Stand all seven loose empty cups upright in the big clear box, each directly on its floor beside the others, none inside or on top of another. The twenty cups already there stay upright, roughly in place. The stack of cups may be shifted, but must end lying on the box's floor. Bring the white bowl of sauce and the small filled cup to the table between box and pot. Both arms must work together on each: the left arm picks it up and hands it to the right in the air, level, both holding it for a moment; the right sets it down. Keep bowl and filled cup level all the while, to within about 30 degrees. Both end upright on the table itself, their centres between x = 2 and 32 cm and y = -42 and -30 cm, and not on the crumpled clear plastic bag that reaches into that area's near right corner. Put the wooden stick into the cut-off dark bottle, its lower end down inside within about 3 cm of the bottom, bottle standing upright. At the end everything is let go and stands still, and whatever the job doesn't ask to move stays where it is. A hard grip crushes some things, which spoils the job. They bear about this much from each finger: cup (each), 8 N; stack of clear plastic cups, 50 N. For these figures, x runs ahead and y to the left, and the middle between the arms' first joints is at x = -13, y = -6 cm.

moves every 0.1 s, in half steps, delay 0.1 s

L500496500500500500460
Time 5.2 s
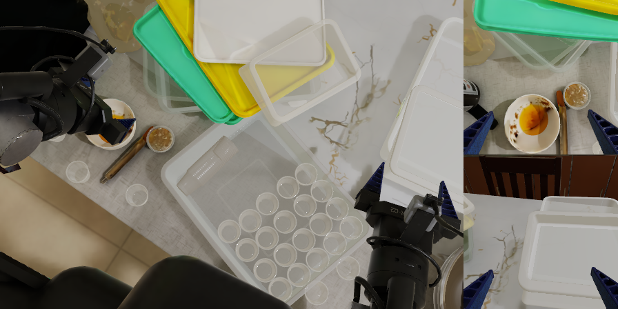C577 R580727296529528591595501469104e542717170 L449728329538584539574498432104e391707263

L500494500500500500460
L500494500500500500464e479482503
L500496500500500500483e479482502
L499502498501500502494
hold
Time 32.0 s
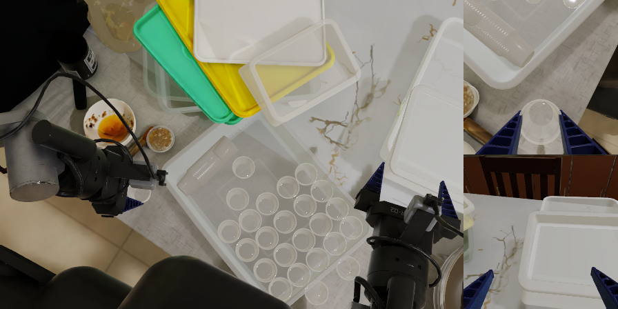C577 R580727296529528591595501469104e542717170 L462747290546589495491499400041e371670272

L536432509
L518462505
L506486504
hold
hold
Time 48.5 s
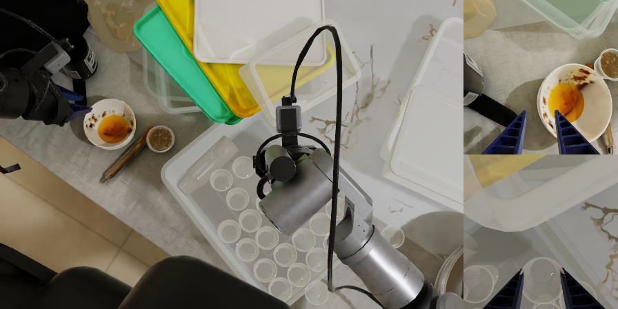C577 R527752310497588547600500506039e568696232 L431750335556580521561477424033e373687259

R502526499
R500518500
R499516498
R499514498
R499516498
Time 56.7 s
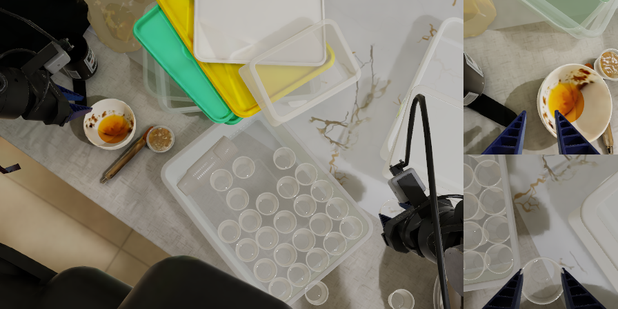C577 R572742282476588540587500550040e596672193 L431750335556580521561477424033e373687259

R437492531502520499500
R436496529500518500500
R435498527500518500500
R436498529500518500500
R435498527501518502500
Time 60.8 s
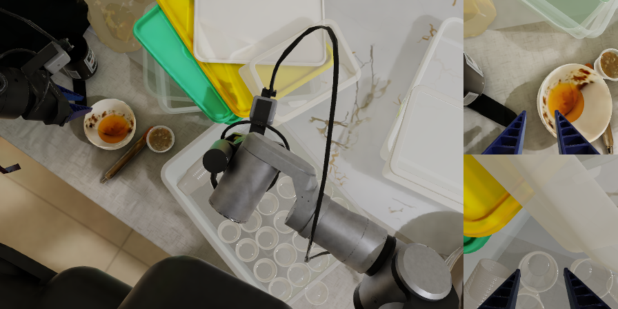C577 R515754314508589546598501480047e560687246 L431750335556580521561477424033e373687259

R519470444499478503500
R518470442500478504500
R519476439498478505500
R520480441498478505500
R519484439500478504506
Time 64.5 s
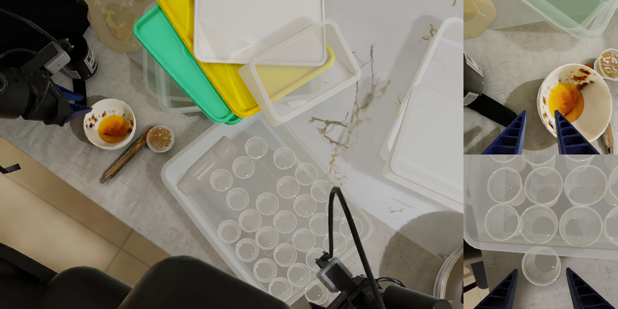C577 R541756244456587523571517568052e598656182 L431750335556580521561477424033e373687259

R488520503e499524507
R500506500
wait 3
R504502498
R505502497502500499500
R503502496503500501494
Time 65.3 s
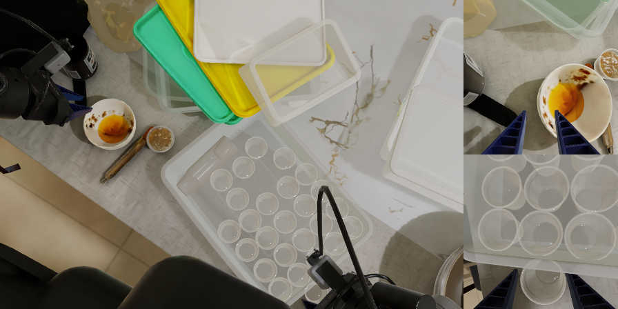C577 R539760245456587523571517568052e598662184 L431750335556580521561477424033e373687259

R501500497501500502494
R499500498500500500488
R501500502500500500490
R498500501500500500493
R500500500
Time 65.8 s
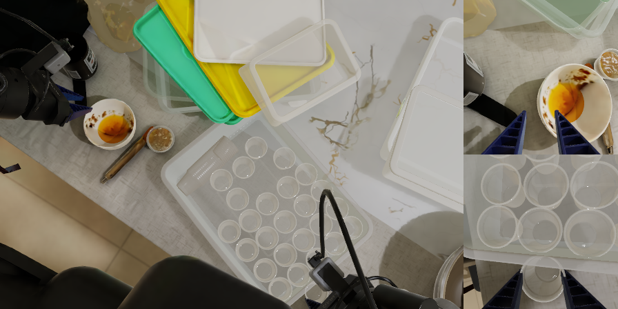C577 R540760245456587524571517568041e598661183 L431750335556580521561477424033e373687259

hold
hold
R506496490500500500507
R514494482
R514478482
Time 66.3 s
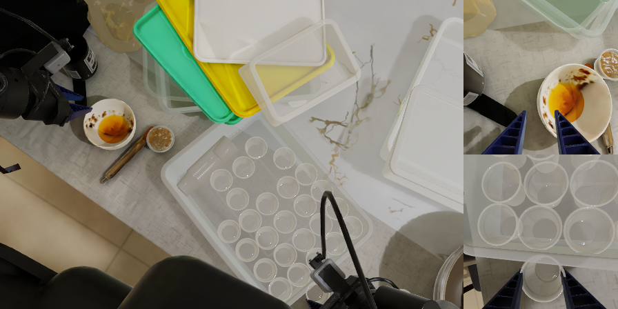C577 R541760244456587524571517569040e598659182 L431750335556580521561477424033e373687259

R509462487500504500500
R505430493
R504406494500504500500
R503440501
R501484502
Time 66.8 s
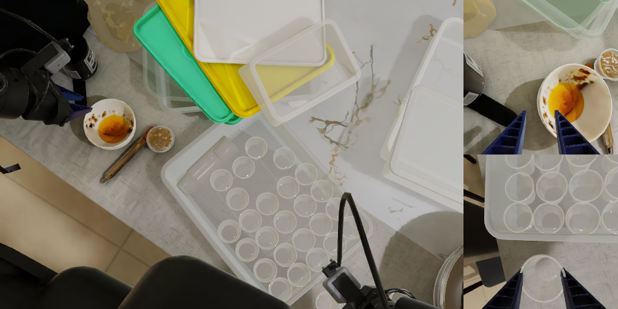C577 R543746240457587525573518566040e597646178 L431750335556580521561477424033e373687259

hold
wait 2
R489484523500502500500
R476468547500504500500
R470472566
R472488565502502499500
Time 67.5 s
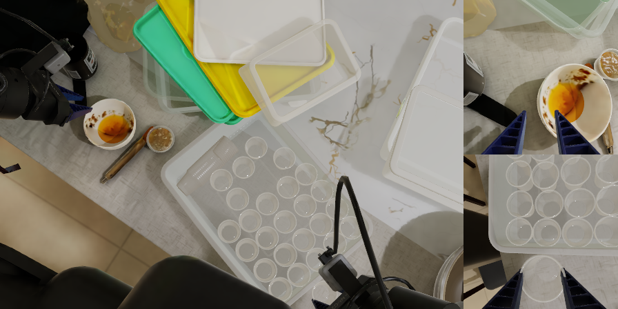C577 R539741246457587525574518565040e598648182 L431750335556580521561477424033e373687259

R474496566
R473496569503502501500
R473498569
R475498568502504499500
R474500566
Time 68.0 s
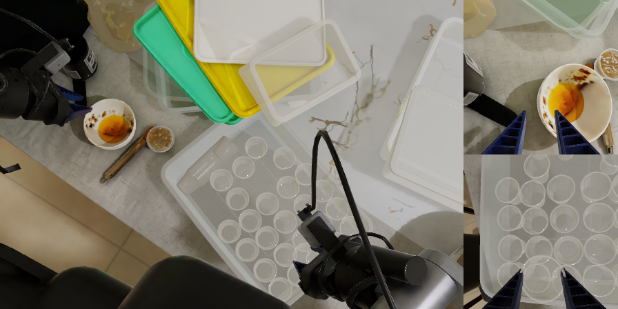C577 R532740263457587526575518563040e598661197 L431750335556580521561477424033e373687259

R474502564
R474506564500504500500
R474510566
R474514564
R475514563500504500500
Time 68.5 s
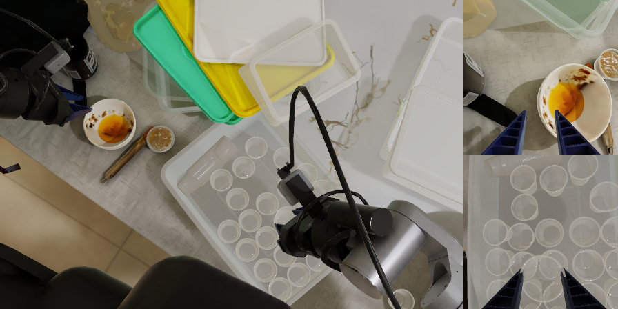C577 R524742279458587527577518562040e594670214 L431750335556580521561477424033e373687259

R477516562
R477520562499504498500
R476524561
R478522555500504500500
R490514534
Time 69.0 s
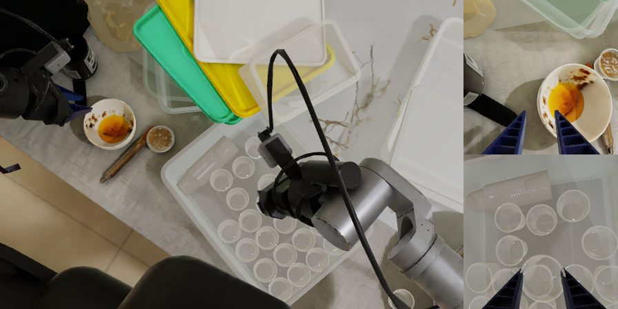C577 R517747294459587528578518560040e586676227 L431750335556580521561477424033e373687259

R497522517
R498532510
R498536505
R500522504
R501518502
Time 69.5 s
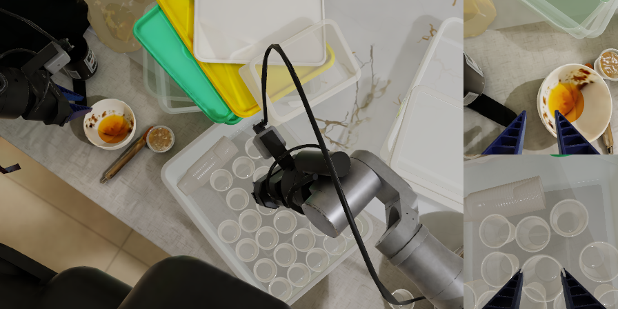C577 R516753298459587529579518559040e582680230 L431750335556580521561477424033e373687259

R501516502
R500518500
R501516502
R500516500
R500516500
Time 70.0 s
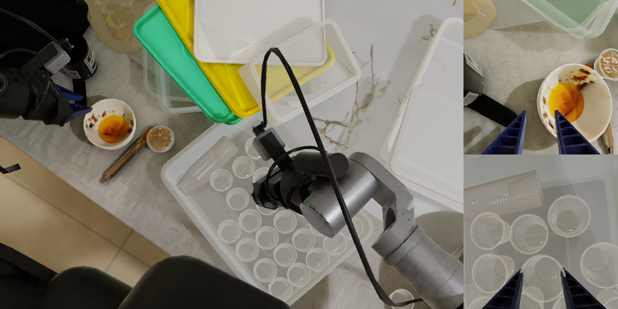C577 R516757298459587529579518559040e582682230 L431750335556580521561477424033e373687259

R500512500
R501506502500502500514
R501504502500502500507
hold
hold
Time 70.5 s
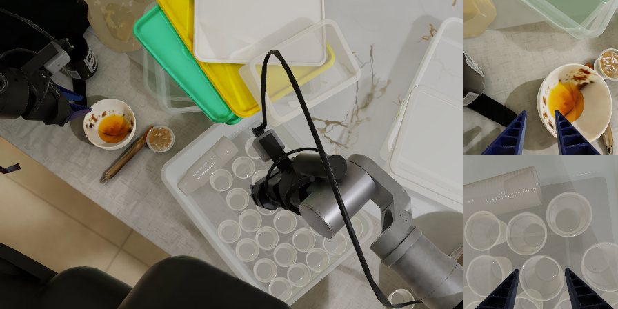C577 R516759298459587529579518558049e581683230 L431750335556580521561477424033e373687259

hold
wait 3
R504482498499514498500
R505464497499528498500
R517460485501530497500
R531470472500534496500
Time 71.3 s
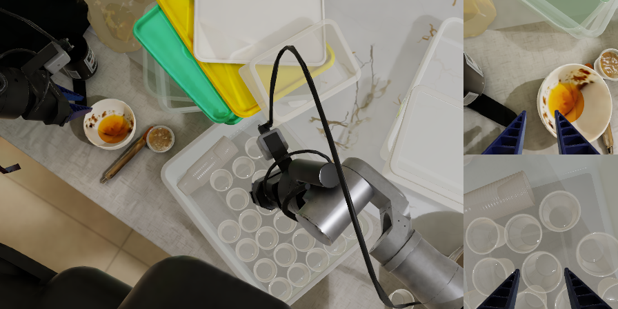C577 R517755298465587534587517546048e583682229 L431750335556580521561477424033e373687259

R537478462498536496500
R533478462498534496500
R535480463498534496500
R535480463501534497500
R539484461500536496506
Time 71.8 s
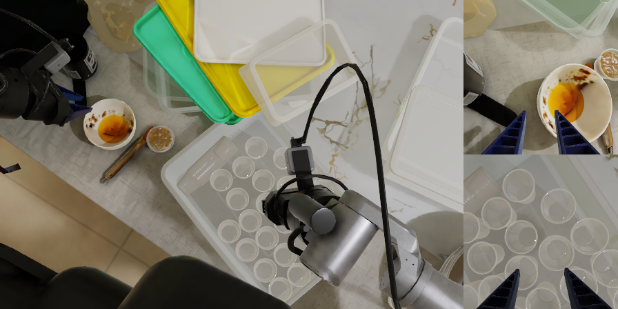C577 R527749289481589542598515513048e588680221 L431750335556580521561477424033e373687259

R538488459498536496506
R539490461498536496500
R541492460498536496500
R539494461498536496500
R541498460498536496500
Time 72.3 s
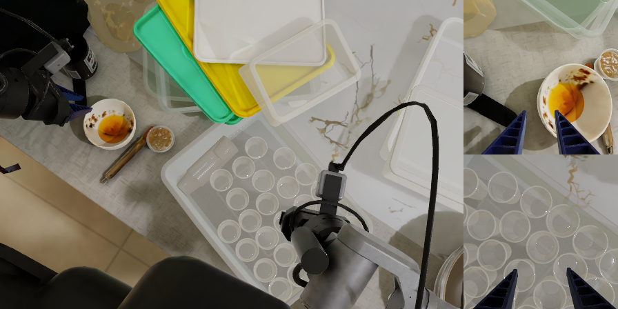C577 R538747279500590544597511478053e590680214 L431750335556580521561477424033e373687259

R541498460498536496500
R541498460498536496500
R540498463498536496500
R540498463498536496500
R540498463498536496500
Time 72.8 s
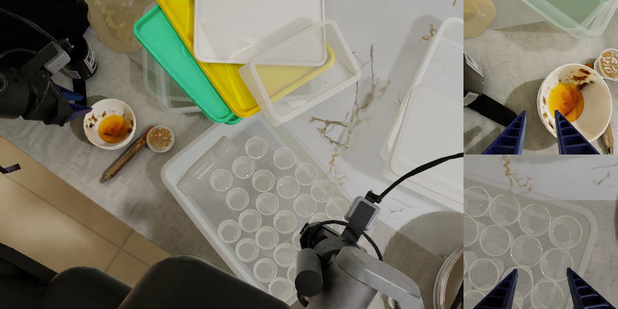C577 R548747269517590539584508446053e591681209 L431750335556580521561477424033e373687259

R539498461498536496500e510482493
R541498462498536496500e513474496
R543498461497534495500
R541500460498536496500
R538500459498538496500
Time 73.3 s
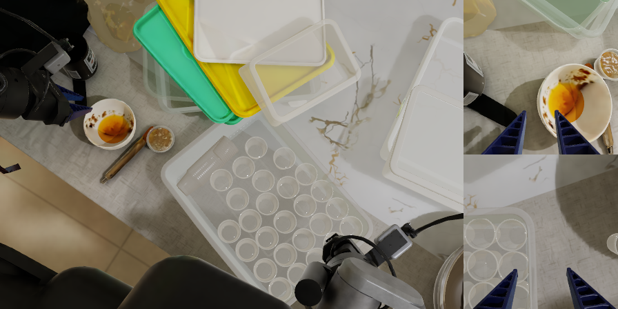C577 R559747259532590529561505421053e593679206 L431750335556580521561477424033e373687259

R541502460498538496500e512472497
R539506461498536496500e515464499
R544510463497534495500
R539514461496536495500
R525508474496522497500
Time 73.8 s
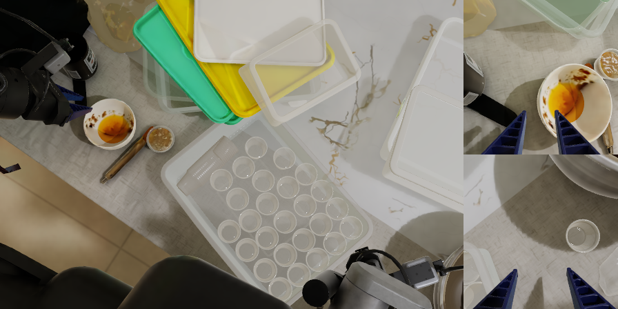C577 R569749249542589515530502405053e595675204 L431750335556580521561477424033e373687259

R520508481499518498500e507474505
R523512480499522498500e510468506
R525512479498520496500
R515508486499514498500
R512506488497512499500
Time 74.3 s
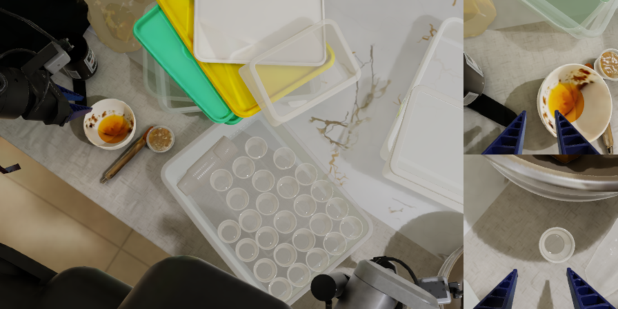C577 R574752244546589506512501401053e596672203 L431750335556580521561477424033e373687259

R513506489499512498500e504480509
R513506489499510498500e505476511
R513506489499508498500
R511506490499510498500
R511506490499510498500
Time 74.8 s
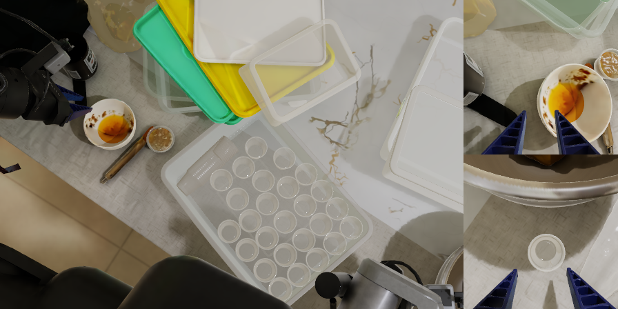C577 R577754241547588501502500400053e597669204 L431750335556580521561477424033e373687259

R507504492497506499500e502482508
R503502496e503482510
R505498502
hold
hold
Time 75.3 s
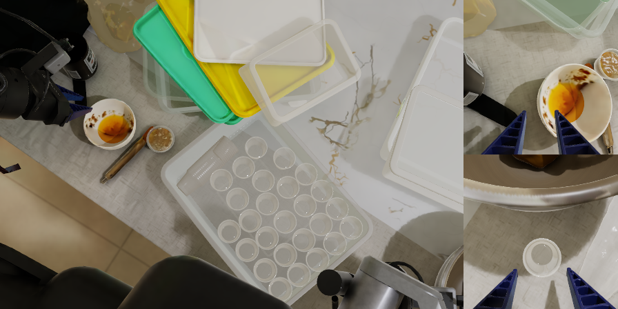C577 R578754240547588499498499400053e597668205 L431750335556580521561477424033e373687259

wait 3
R509512500e502504490
R525534501503500501500e501512475
R532540498e500514473
R519522493e500508487
R504506500
hold
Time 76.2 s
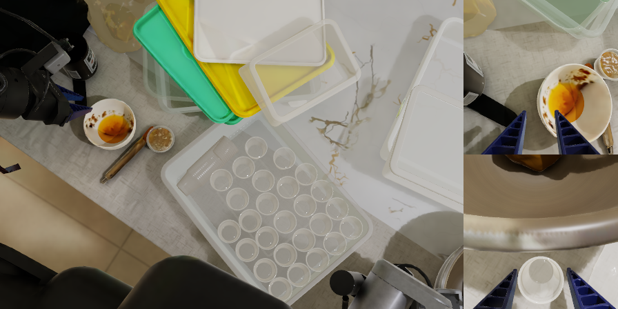C577 R582760240547588499498500400053e597669201 L431750335556580521561477424033e373687259

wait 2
R499500503500500500494
R500500500500500500494
R500500500500500500488
R500500500500500500489
R500500500500500500492
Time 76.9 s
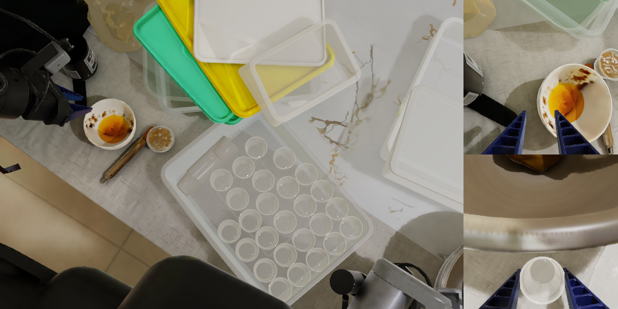C577 R582760240547588499498500400042e597669201 L431750335556580521561477424033e373687259

hold
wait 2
R496484506500486500500
R491466513500472500500
R481464529500464500500
R473470540500462500500
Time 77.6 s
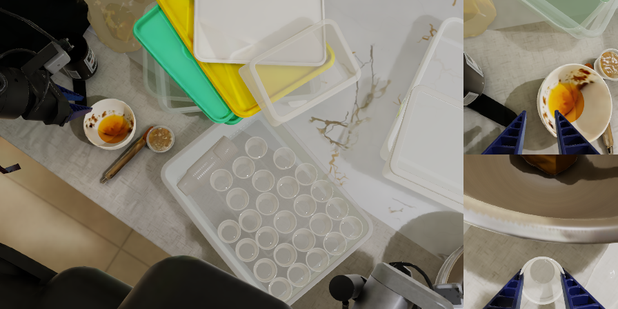C577 R581756242547588505512500401039e598667201 L431750335556580521561477424033e373687259

R482482527502478499500
R485484523502480499500
R483484524500476500500e502480517
R483482528501476502500e502478517
R491490513500486500500
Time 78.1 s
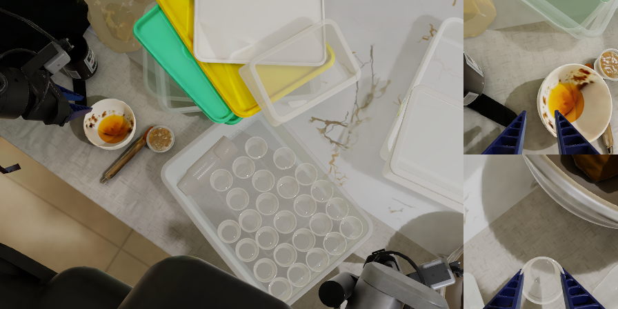C577 R576751250544588517535500406039e598664204 L431750335556580521561477424033e373687259

R492492511500490500500
R491492513500488500500
R489492514500488500500
R490492512500488500500
R489492510500490500500
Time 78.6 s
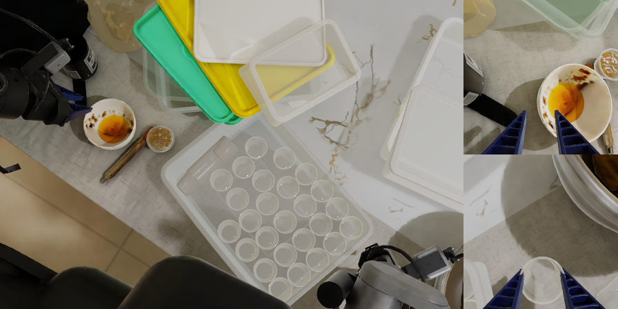C577 R575749253543588522545500411039e598662206 L431750335556580521561477424033e373687259

R492492511500490500500
R492492511498490501500e500484509
R494496505e501486506
hold
hold
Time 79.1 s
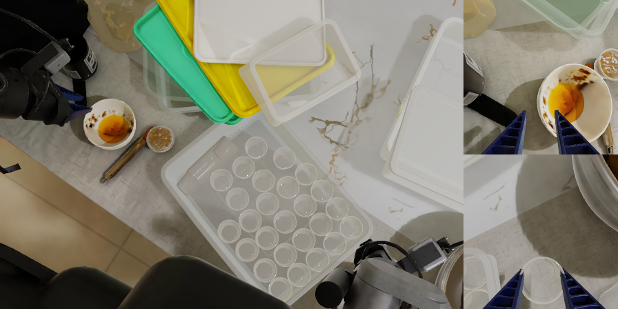C577 R573747255541588524552500414039e598660207 L431750335556580521561477424033e373687259

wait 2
R490488516501482502500
R478478533501466502500
R473472540502462499500
R469472542502462499500
R467472541501460502500
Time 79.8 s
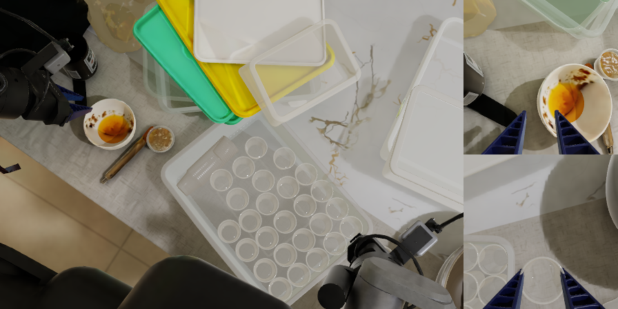C577 R569743261534588533570500429039e598657208 L431750335556580521561477424033e373687259

R466474539501460502500
R463478534502462499500
R457484530502462499500
R449488523501462502500
R447492519501462502500
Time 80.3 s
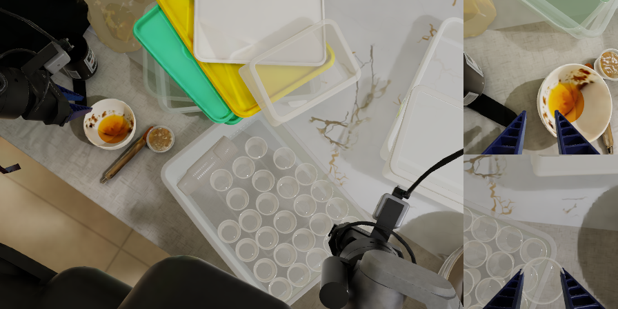C577 R559738270520588543591500459039e597653210 L431750335556580521561477424033e373687259

R444496514500460500500
R443500510500460500500
R441502507500462500500
R441502507500462500500
R441502507500460500500
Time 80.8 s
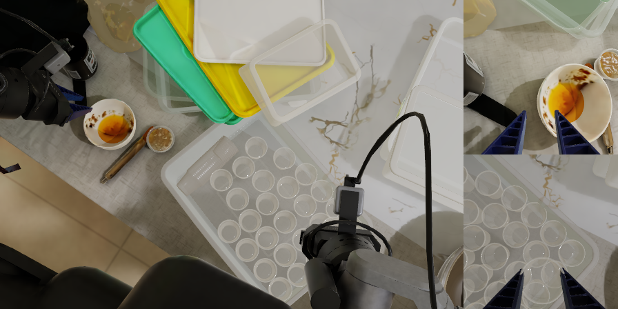C577 R545737273503588547600500494039e596653214 L431750335556580521561477424033e373687259

R444502508498462501500
R445502507498462501500
R446502508500462500500
R445504507500462500500
R445502507501462502500
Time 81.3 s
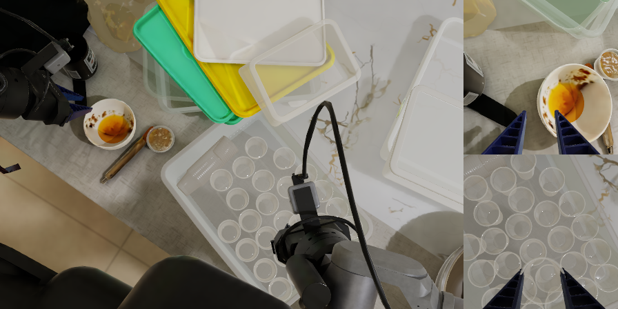C577 R530738275486588545595500530039e594654220 L431750335556580521561477424033e373687259

R446502508501462502500
R446502508500462500500
R446502508500462500500
R444502509500462500500
R444504509500464500500
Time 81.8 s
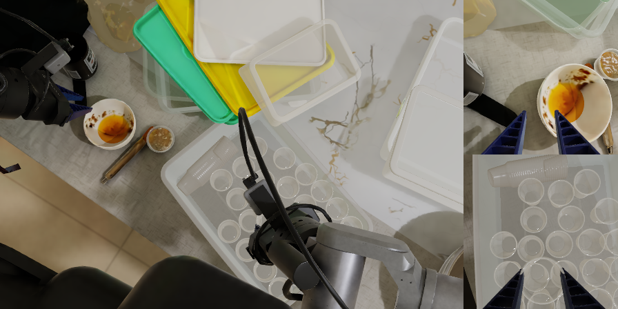C577 R515739277470588537578501562039e590654228 L431750335556580521561477424033e373687259

R444506509500464500500
R447510510500462500500
R447512515500462500500
R452520517500464500500
R456524519500464500500
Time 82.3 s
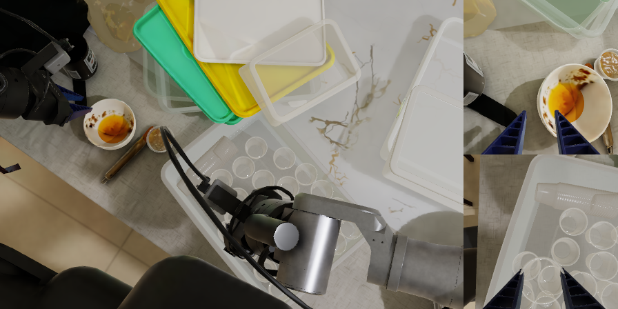C577 R500741279459588524551501586039e583655239 L431750335556580521561477424033e373687259

R461534521499464498500
R465540524500466500500
R480528514500480500500
R495528507
R495534503500496500500
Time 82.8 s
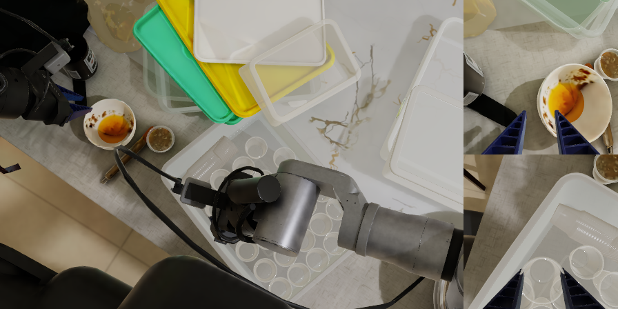C577 R492748283454588512526500597039e575659246 L431750335556580521561477424033e373687259

R496536500
R498522501500498500500
R500518500
R498518501
R499518498
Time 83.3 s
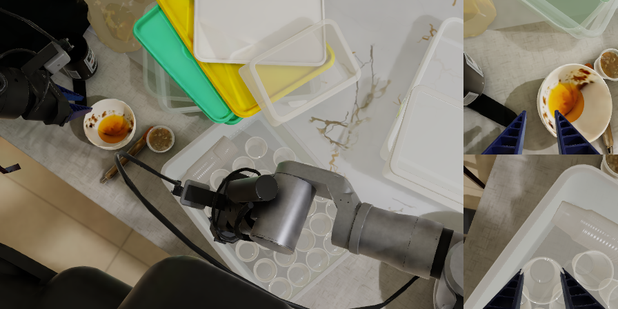C577 R491755284454588511524500597039e573663247 L431750335556580521561477424033e373687259

R500516500
R500516500
R498516501
R497512499
R499506498500500500509
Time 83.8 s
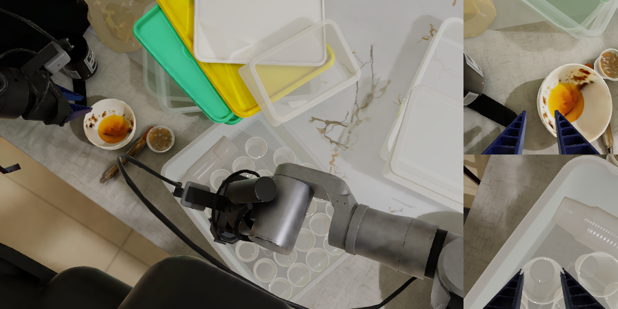C577 R491758284454588511524500597039e573666247 L431750335556580521561477424033e373687259

R500504500500500500509
R500502500500500500506
hold
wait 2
R502476499500508496500
R506450499502518490500
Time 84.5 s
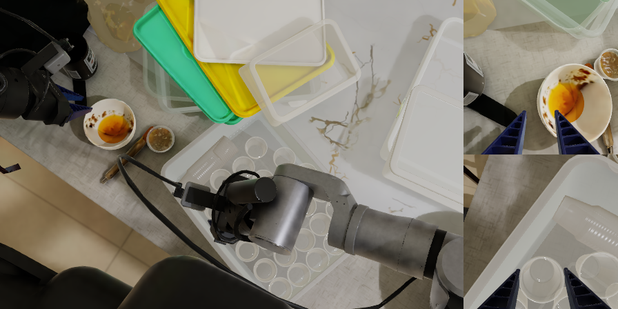C577 R492758283455588512526501597047e572665247 L431750335556580521561477424033e373687259

R519428502506524486500
R532422498505528482500
R535418499505528482500
R536416500507528483500
R530428498506524486485
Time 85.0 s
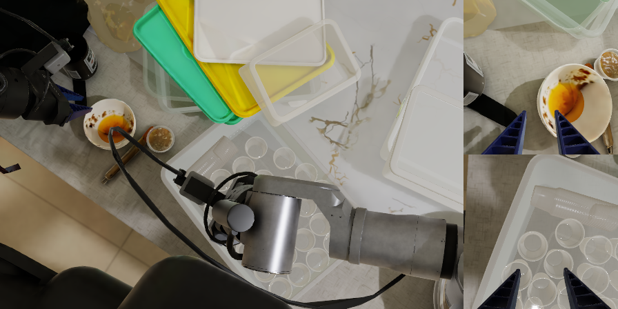C577 R499741283473593524549492587047e573653248 L431750335556580521561477424033e373687259

R525440497505520487485
R514466497503510492490
R503488501
hold
hold
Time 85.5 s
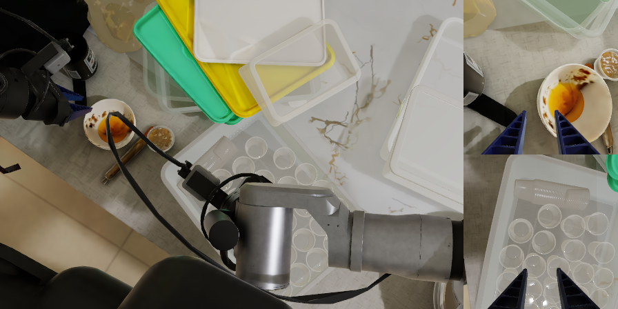C577 R503731283482594529558486580032e572645249 L431750335556580521561477424033e373688260

L510514506e509514505
L527542514e529540513
L536548514e534544515
L522526505e520522508
L505504502
L501500502
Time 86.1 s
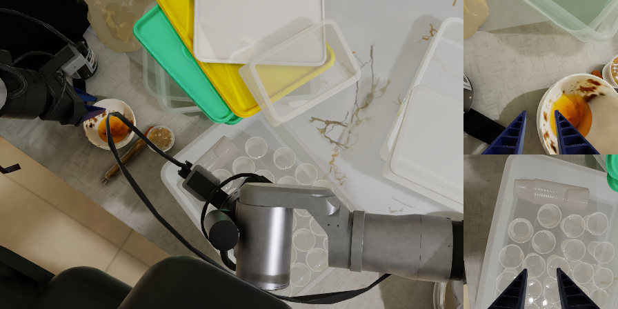C577 R503731283483594529558486580032e572645249 L436757337556580521561477424033e378694262

hold
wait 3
L500500500500500500467
L500500500500500500467
L500500500500500500481
L500500500500500500495
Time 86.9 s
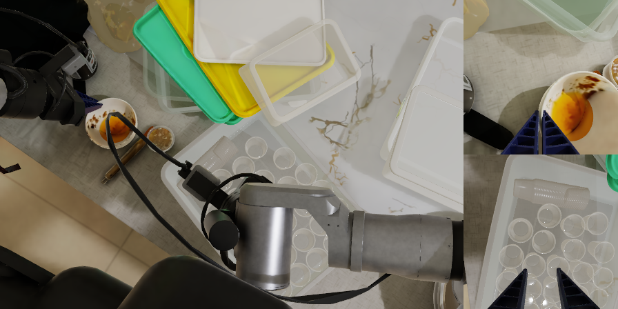C577 R503731283483594529558486580032e572645249 L436757337556580521561478424006e378694262

L500500500500500500495
L500500500500500500495
L509478496
L519456493
L532448489
L543452483
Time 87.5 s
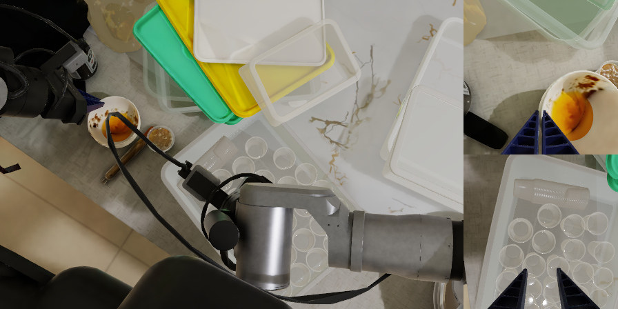C577 R503731283483594529558486580032e572645249 L439752336556580521562477425006e377692262

L548454479
L547452482
L548450483
L548450483
L549450483
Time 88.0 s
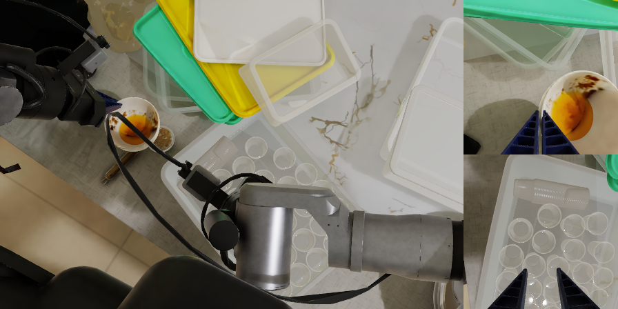C577 R503731283483594529558486580032e572645249 L450740331556580521562477425006e376690264

L549452483
L545456482
L541458484
L524476490
L507492496
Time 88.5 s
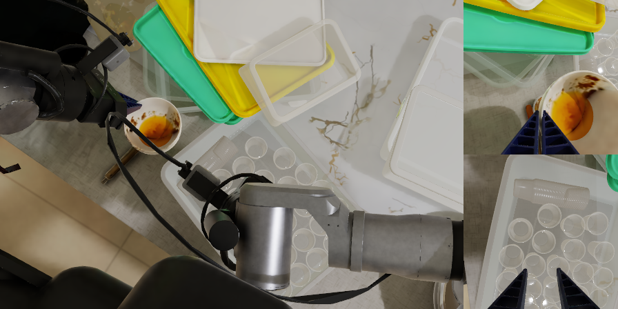C577 R503731283483594529558486580032e572645249 L461729328556580521562477425006e377688270

L499500498
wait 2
L508502498500502500495e504504503
L529510495498510496495e519514515
L562516490496520493495e539528530
L591522482494530492495e560536549
